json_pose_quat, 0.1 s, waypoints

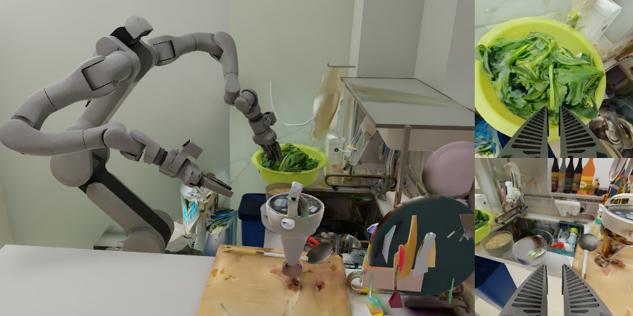R 357 -205 210, 82 22 -53, 26 -97 0, 29. L 514 310 142, 39 33 -86, 83 -53 17, 20. Camera 519 -1485 796, -10 93 -34, 99 10 0
{"right": {"position": [0.357, -0.205, 0.210], "rotation": [0.063, -0.867, -0.116, -0.480], "gripper": 0.029}, "left": {"position": [0.514, 0.310, 0.142], "rotation": [0.048, -0.836, -0.482, -0.259], "gripper": 0.020}}

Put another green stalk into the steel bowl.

{"right": {"rotation": [0.065, -0.868, -0.118, -0.478], "gripper": 0.030}, "left": {"position": [0.522, 0.318, 0.125], "rotation": [0.047, -0.834, -0.484, -0.259], "gripper": 0.022}}
